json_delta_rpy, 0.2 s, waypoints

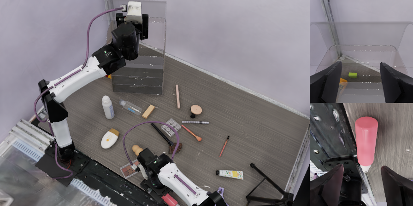R 63 -161 69, 0 0 -100, 98 -19 0, 56. L 456 213 473, 88 48 4, 48 -88 -3, 56. Camera -231 -288 1215, 47 28 -84, 51 -86 0

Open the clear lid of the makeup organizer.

{"right": {"position": {"x": 0.1, "y": 0.2, "z": 0.0}, "rotation": {"roll": 0.1, "pitch": 0.0, "yaw": 0.0}}, "left": {"position": {"x": -16.7, "y": -0.6, "z": 24.3}, "rotation": {"roll": -0.5, "pitch": -1.7, "yaw": -1.0}}}
